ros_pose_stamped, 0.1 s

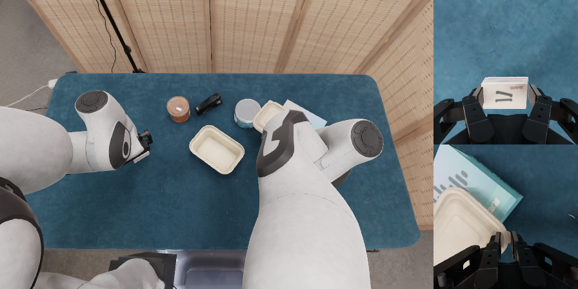R 419 -231 141, 28 7 -96, -95 -13 -29, 13. L 404 294 74, 0 0 -100, -62 78 0, 57. Camera 142 6 844, 37 2 -93, 6 -100 0
right_pose: {position: {x: 0.4192, y: -0.2308, z: 0.1411}, orientation: {x: -0.746, y: 0.650, z: -0.083, w: 0.121}}
right_gripper: {position: 0.0134}
left_pose: {position: {x: 0.4036, y: 0.2940, z: 0.0744}, orientation: {x: 0.328, y: -0.945, z: 0.001, w: 0.002}}
left_gripper: {position: 0.0566}

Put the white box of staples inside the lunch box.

right_pose: {position: {x: 0.4193, y: -0.2306, z: 0.1411}, orientation: {x: -0.746, y: 0.650, z: -0.083, w: 0.121}}
right_gripper: {position: 0.0001}
left_pose: {position: {x: 0.4081, y: 0.2638, z: 0.0896}, orientation: {x: 0.401, y: -0.916, z: 0.001, w: 0.001}}
left_gripper: {position: 0.0165}
